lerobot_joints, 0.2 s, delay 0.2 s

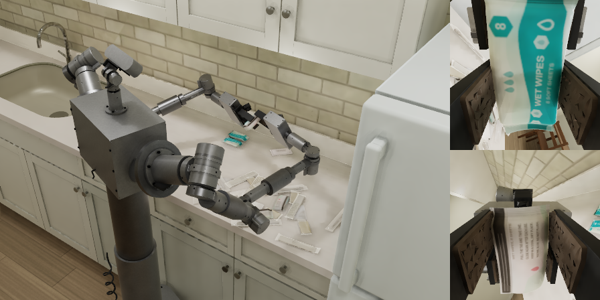R joints 143 -110 -60 -49 79 84 -28, 567 36 261, 0 100 0, 50 0 -87, 40. L joints 46 109 -105 -70 -85 77 13, 537 48 243, 0 -100 -1, -50 -1 87, 40. Camera -553 -1268 1275, 48 67 -56, 81 -59 0
{"right_j1.pos": 143.1, "right_j2.pos": -109.8, "right_j3.pos": -59.7, "right_j4.pos": -49.0, "right_j5.pos": 78.7, "right_j6.pos": 83.9, "right_j7.pos": -28.0, "right_grip.pos": 52, "left_j1.pos": 45.5, "left_j2.pos": 109.3, "left_j3.pos": -104.7, "left_j4.pos": -69.9, "left_j5.pos": -85.5, "left_j6.pos": 76.9, "left_j7.pos": 13.4, "left_grip.pos": 52}

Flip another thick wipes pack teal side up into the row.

{"right_j1.pos": 143.1, "right_j2.pos": -109.8, "right_j3.pos": -59.7, "right_j4.pos": -49.0, "right_j5.pos": 78.7, "right_j6.pos": 83.9, "right_j7.pos": -28.0, "right_grip.pos": 65, "left_j1.pos": 45.5, "left_j2.pos": 109.3, "left_j3.pos": -104.7, "left_j4.pos": -69.9, "left_j5.pos": -85.5, "left_j6.pos": 76.9, "left_j7.pos": 13.4, "left_grip.pos": 47}
